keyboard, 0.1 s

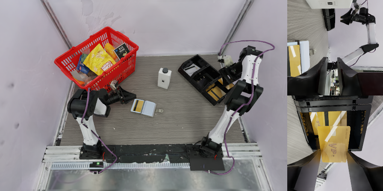R 491 809 553, -15 97 21, 85 2 53, 53. L -90 844 490, 89 6 45, 6 -100 0, 20. Camera 952, -3 86 50, 100 3 0

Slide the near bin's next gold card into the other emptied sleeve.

R> a13 s4 e2 x4
